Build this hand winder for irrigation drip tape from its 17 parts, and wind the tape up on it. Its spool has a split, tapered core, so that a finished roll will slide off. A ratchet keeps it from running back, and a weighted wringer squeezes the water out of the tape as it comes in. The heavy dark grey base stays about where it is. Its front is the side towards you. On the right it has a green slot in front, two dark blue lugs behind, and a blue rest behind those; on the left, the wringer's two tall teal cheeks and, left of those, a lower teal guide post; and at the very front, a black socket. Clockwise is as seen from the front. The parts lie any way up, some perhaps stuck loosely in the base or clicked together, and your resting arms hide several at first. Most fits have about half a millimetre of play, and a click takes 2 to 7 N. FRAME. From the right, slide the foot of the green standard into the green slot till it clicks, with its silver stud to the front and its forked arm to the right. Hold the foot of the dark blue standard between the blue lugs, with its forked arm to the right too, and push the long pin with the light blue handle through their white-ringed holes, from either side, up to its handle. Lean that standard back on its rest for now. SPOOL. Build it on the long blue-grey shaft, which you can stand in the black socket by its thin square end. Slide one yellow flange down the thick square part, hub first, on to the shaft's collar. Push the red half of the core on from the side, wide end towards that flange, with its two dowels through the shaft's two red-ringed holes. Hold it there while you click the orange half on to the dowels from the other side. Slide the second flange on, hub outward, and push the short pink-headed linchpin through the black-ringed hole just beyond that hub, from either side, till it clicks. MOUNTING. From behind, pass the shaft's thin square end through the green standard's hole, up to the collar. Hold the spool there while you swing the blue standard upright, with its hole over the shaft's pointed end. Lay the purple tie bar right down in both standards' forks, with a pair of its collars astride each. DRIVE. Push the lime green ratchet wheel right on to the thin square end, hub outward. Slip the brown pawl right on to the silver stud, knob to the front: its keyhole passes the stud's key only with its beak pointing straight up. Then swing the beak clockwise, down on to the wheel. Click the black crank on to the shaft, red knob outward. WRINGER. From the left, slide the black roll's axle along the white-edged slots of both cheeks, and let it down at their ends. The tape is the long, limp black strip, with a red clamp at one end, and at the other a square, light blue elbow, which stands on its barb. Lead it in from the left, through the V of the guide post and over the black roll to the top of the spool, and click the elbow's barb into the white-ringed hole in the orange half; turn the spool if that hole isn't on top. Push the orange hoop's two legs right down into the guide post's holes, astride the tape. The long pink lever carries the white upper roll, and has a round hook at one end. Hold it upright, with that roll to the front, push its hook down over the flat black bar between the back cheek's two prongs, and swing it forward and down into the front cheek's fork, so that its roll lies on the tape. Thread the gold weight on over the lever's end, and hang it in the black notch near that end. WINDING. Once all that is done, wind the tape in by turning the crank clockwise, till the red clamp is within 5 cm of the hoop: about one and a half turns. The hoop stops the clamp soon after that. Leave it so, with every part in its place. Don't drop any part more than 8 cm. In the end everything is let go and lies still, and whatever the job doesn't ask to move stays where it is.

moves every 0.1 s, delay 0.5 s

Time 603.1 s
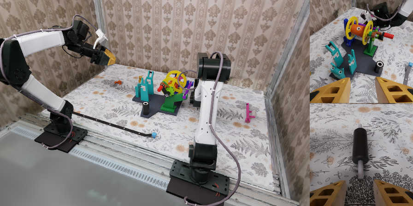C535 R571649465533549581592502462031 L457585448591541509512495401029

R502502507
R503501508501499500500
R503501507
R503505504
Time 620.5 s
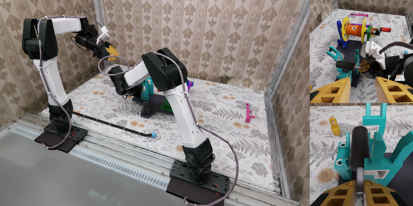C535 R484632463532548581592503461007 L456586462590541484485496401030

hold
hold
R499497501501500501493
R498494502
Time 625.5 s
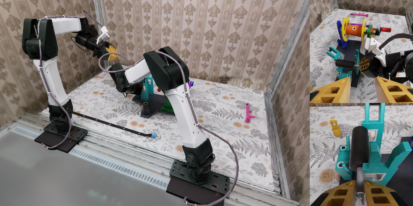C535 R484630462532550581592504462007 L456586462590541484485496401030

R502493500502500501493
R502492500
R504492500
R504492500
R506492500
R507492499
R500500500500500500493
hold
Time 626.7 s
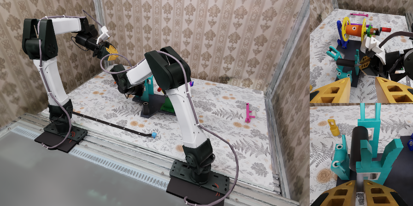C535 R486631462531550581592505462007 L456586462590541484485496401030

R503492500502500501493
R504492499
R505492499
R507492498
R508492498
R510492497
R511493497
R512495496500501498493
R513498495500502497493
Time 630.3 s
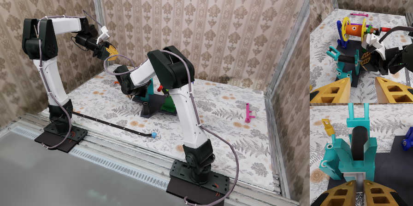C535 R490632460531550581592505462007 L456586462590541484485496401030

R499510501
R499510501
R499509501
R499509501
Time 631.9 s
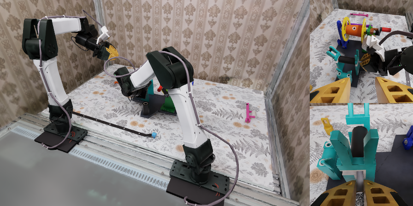C535 R490634460532549581592505462007 L456586462590541484485496401030

R499500500500500500515
R499500501500500500512
hold
hold
R498499501
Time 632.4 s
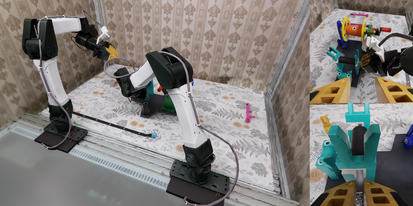C535 R490634460532549581592504461008 L456586462590541484485496401030

R498499501
R498499501
R498499501
R498499501
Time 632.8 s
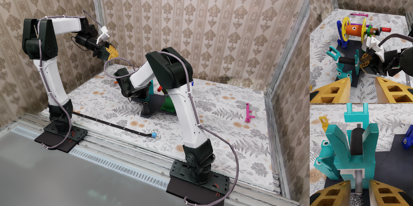C535 R490634460533548581592503461020 L456586462590541484485496401030

hold
R498499501
R498499501
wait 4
R499493488499500500500
R499485477499501499500
R498484476
R496481477
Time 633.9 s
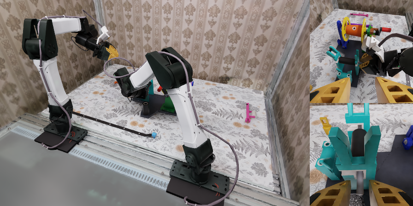C535 R490634461532548581592504461020 L456586462590541484485496401030

R497478482
R501478486503502501500
R501478487504501501500
R499477487504501501500
R499477488504501501500
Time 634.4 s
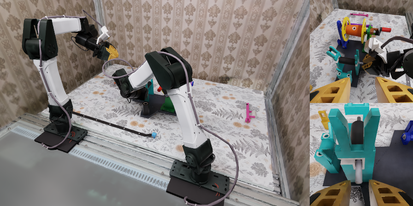C535 R489635457532551580592502461020 L456586462590541484485496401030

R502481489504501500500
R504482492504501500500
R505482493504502500500
R505482493504502500500
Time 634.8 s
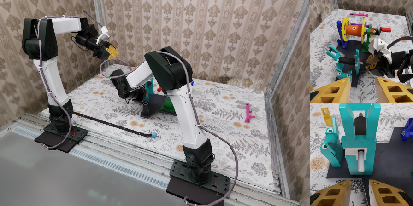C535 R487634454532552579592502462020 L456586462590541484485496401030

R505482493504502500500
R504484494503501500500
R504491495
R503499497
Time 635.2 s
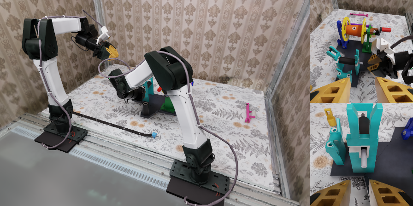C535 R486633453531552580593503462020 L456586462590541484485496401030

R502504498
R500504499
R499503500
R499502500
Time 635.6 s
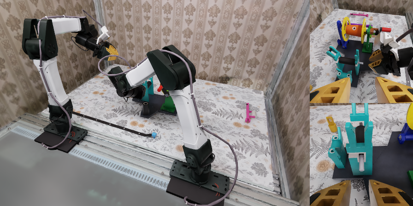C535 R487628452532549581592505461020 L456586462590541484485496401030

R499502500
R499502500
R499502500
R499502500
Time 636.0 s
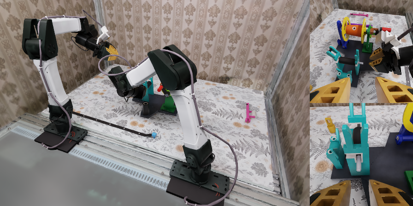C535 R487628452532549581592504461020 L456586462590541484485496401030

R499502501
R499502501
R500502501
R500502501
R499502500
R499502501
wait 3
R498492489499500499500
R497483477498501498500
R498482478
R497466478501499500500
R499451481503498502500
R499446484504498503500
R503443487504496503500
R509443491503495502500
R513447492502495501500
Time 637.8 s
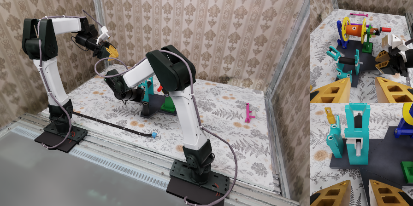C535 R486630445533552579593499463020 L456586462590541484485496401030

R513446494502492501500 L500499499500499501500
R514446495501490502500 L499499498499499502500
R513446496502488502500 L498499497499499503500
R519447495502486502500 L502494496503499504500
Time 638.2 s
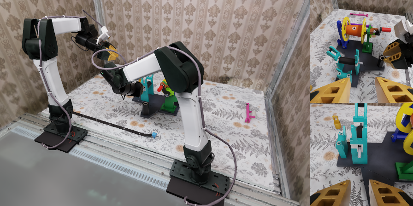C535 R485618441529551581594502466020 L456586462590541484485496401030

R523450493502484501500 L505489495506499506500
R524457491501483500500 L508484495508499506500
R527468489501481499500 L513492486509500508500
R527477487501480498500 L517503479509500510500
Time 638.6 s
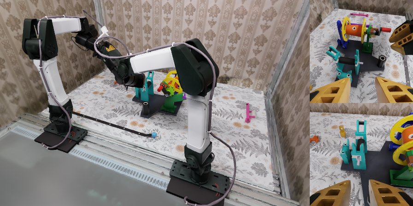C535 R487604438522550584596504473020 L456586462590542484485496401030

R525484488501480498500 L518513475507500511500
R519484489503480500500 L517522475505499513500
R515486491504480501500 L517526479505497513500
R514488490505480501500 L518528479505497513500
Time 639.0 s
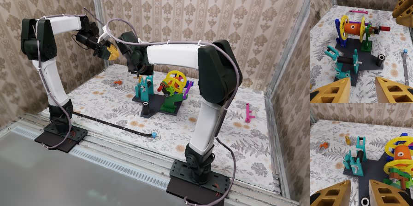C535 R494589436510548587599507484020 L458584461588546485484497401030

R507487494505484502500 L513519488505496509500
R504486494506485502500 L513518490506496509510
R504487494506485502500 L515521489506496509510
R511490492505485502500 L519527480506497511506
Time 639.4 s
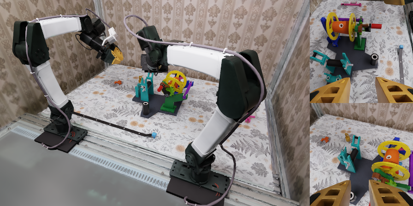C535 R505587432500550586600504498020 L464587450582555483479500402030

R508487494506487502500 L515520487505497508500
R505486494506486502500 L515518489507496508500
R504489493506485502500 L517517488507496508500
R508490492505485502500 L520522479507497509500
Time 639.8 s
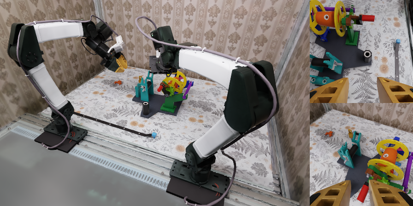C535 R510587429490552585599503510020 L469593442574564482478499402036

R505489492506487502500 L515517486506497506500
R502488491506486501500 L516518489507495506500
R503491490506485501500 L519518488508496507500
R507493490505485501500 L523522480508497508500
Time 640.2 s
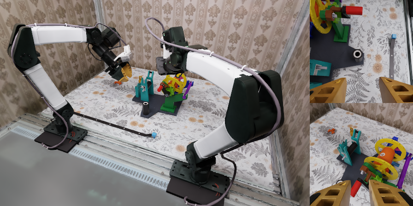C535 R515587428484552584598503517020 L474600433566572481475497403039

R503492490505487501500 L519519487506497507500
R500493490505486501500 L517523490506495508500
R501495490504485501500 L517525488506496509500
R506497490504485501500 L520528480506498511500
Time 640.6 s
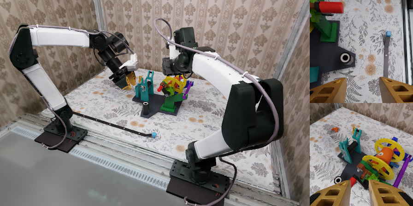C535 R519587426477551583597504525020 L478605424559579481472498404039

R503496491504487501500 L518522485505498508500
R500495489505485501500 L521517488506497506500
R501495488505485501500 L526513487508497504500
R506495487505485501500 L532515479508499505500
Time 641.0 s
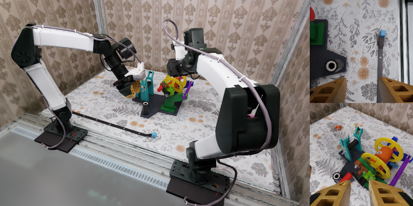C535 R523588425471550581595504531020 L483611416551584482469498405039

R501495488505486501500 L527513485507499504500
R502496487505484501500 L528514487507497502500
R504497487505484501500 L528513489507497501500
R507498488504485501500 L529513487506498500500
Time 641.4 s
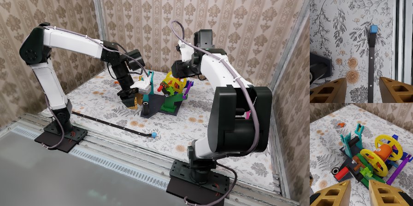C535 R527589424465551579592505538020 L485619407538591482467495406039

R506497489505484501500 L526516489505499500500
R505493490506484501500 L521516494505498499500
R505488491508485501500 L519514497505498499500
R503484492509486501500 L517511497505498499500
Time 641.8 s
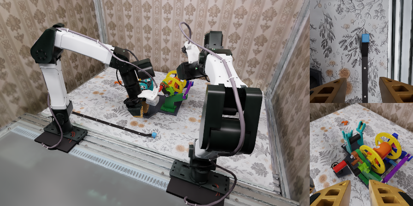C535 R532590421460550576590505544020 L491624399530594484464496407039

R501484492509487502500 L515509498504498498500
R501484493509488502500 L513507499504499498500
R500484494509490502500 L512504501504498497500
R500483495509490502500 L512504503504498497500
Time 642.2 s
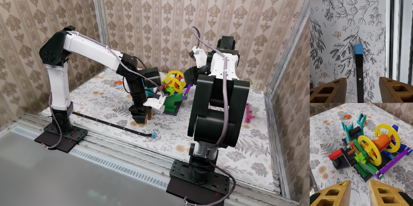C535 R538593419454552572586506550020 L495630394525596485462495407039

R498483496508492503500 L512503503504498497500
R499484497508493502500 L511503503504498497500
R499485498508494502500 L511503503504498497500
R499485498507495502500 L511503503504499498500
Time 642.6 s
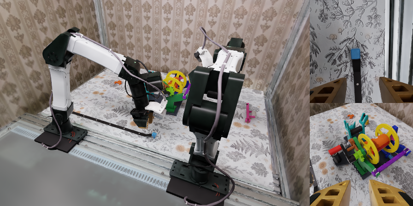C535 R541593418450551570583505556020 L496632393524596485462495408039

R497485499507496503500 L509502503503499498500
R496485498507496503500 L507500503
R495485498506496503500 L504498502
R496485498506496503500 L503498501
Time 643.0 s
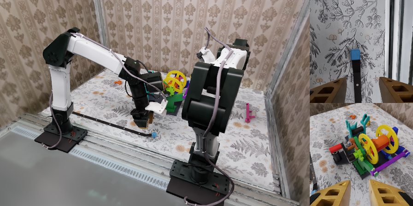C535 R543593417448550569581503559020 L496632392524596486463496407039

R495486498506496503500 L501498500
R496487499506497503500
R496491499504497502500
R497493499503498501500
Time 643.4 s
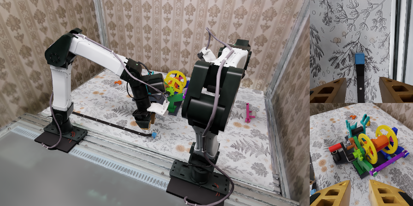C535 R544593417447549569580503560020 L498634393525596489463499407039

R498495500
hold
hold
hold
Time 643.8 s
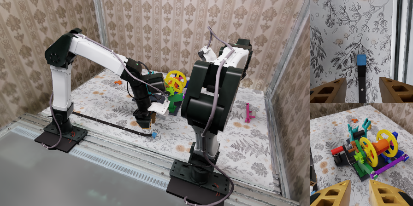C535 R543591417445546570579502561020 L499633393526596489463499407039

L501503499500500499500
L503505499500501498500
L505507499500501497500
L503508500
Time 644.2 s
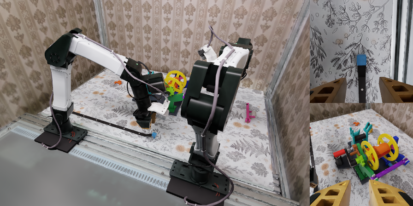C535 R542589417443544570578501563020 L499633393526596489463499407039

L500512500
L497516500
L495519500500501501500
L494521500
L494521500
L496519500
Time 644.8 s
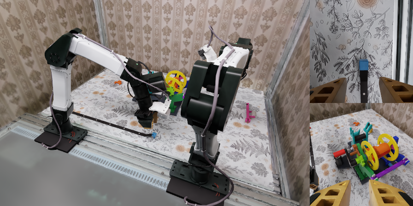C535 R542589417443544570578501563020 L501633393530595489463501407039

L496519500
L496520500
L495519500
L496519499
